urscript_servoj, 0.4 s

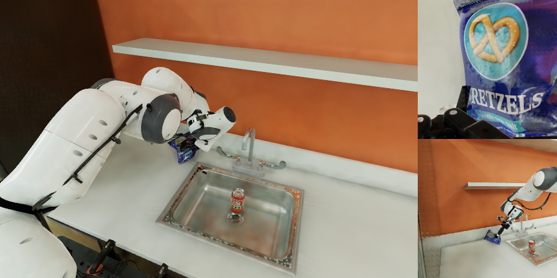R joints -9 55 6 -81 48 131 86, 746 74 36, 16 63 -76, 82 -52 -26, 88. Camera -71 -377 731, 76 32 -56, 39 -92 0
servoj([-0.1511, 0.9590, 0.1096, -1.4073, 0.8305, 2.2923, 1.5078])
rq_move(1)

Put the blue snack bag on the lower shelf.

servoj([-0.1551, 0.9703, 0.1148, -1.3941, 0.8404, 2.2987, 1.4965])
